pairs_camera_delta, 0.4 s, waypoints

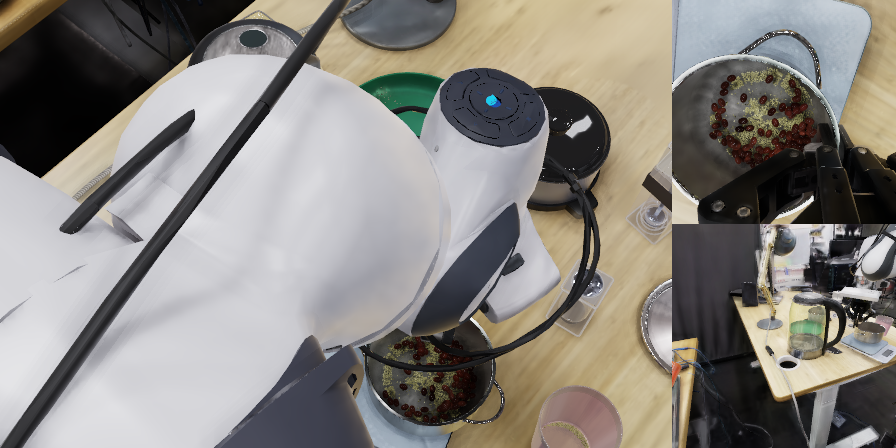R 98 83 916, -1 47 88, 21 -86 46, 7. Camera 921, 0 -47 -88

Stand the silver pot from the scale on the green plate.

position x=+1 y=-7 z=-9 grip=-7
